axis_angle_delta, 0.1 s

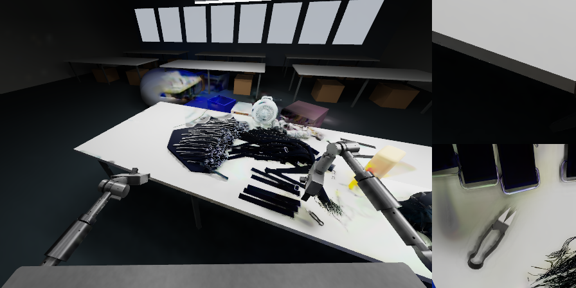R 531 -474 129, 0 1 -100, 83 -55 -1, 78. L 670 444 108, 75 -1 -67, -1 -100 0, 78. Base. Camera 79 -2 801, 79 -1 -61, -1 -100 0

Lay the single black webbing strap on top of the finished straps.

right position: 0.0 0.0 0.0; rotation: 0.67 -0.33 -0.67 0.1
left position: 0.0 0.0 0.0; rotation: 0.81 0.56 0.16 0.1
base: 1.0 0.0 0.6
